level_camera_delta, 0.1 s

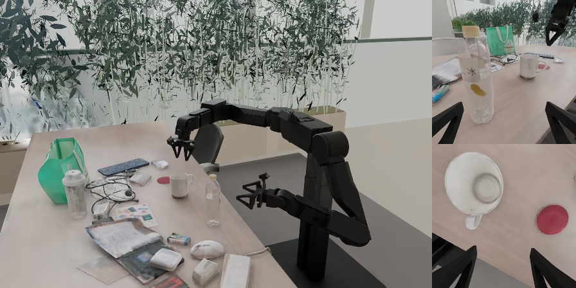R -167 718 1775, -11 98 -14, -78 0 63, 61. L 111 752 1464, -95 0 32, 32 -1 95, 99. Base. Camera 887, 0 34 94, 100 0 0

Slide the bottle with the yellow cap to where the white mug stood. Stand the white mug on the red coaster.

R500500500500500500499 L500500500 B509504500
